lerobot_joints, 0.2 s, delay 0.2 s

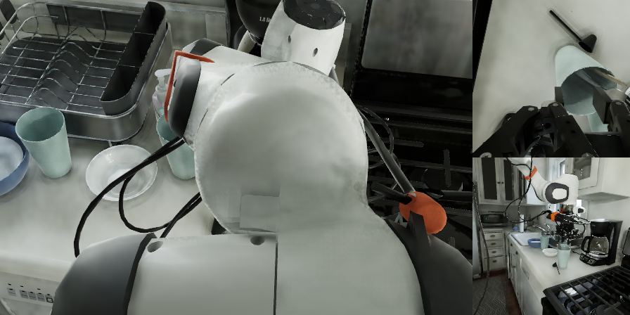R joints -11 5 -14 -126 16 139 -25, 542 -219 187, 22 8 -97, 17 98 12, 37. Camera 3 9 906, 60 -21 -77, -35 -94 -2
{"j1.pos": -11.2, "j2.pos": 4.6, "j3.pos": -13.7, "j4.pos": -125.6, "j5.pos": 15.8, "j6.pos": 138.8, "j7.pos": -25.0, "grip.pos": 42}

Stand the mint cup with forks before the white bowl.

{"j1.pos": -11.1, "j2.pos": 8.1, "j3.pos": -13.5, "j4.pos": -124.4, "j5.pos": 17.7, "j6.pos": 140.9, "j7.pos": -26.4, "grip.pos": 42}
